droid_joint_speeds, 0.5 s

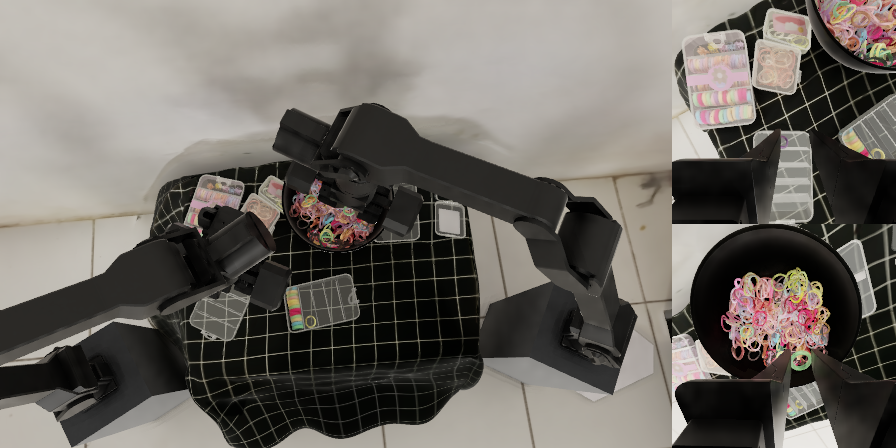R joints -2 123 115 -79 1 88, 224 -35 111, 4 3 -100, -49 -87 -5, 15. L joints -2 84 56 -46 -11 -35, 161 142 76, 30 -16 -94, -46 -89 0, 27. Camera -2 6 829, 27 -2 -96, -9 -100 0

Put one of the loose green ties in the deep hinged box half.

[-0.06, -0.08, -0.05, -0.02, -0.01, -0.15, 0.90, 0.04, 0.12, 0.22, -0.09, 0.01, 0.04, 0.69]
